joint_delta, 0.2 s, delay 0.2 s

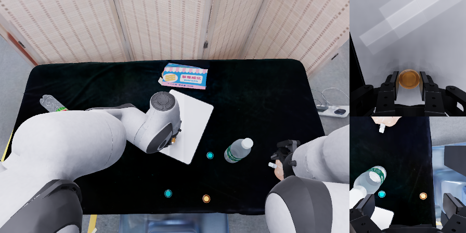R joints 0 -41 -1 -153 0 113 45, 335 -258 323, 2 0 -100, -100 2 -2, 85. L joints -3 29 -18 -127 12 153 -136, 500 33 29, -3 -5 -100, 88 -48 0, 27. Camera 250 -10 863, 39 4 -92, 8 -100 -1

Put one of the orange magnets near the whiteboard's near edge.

L496502503504504496497474
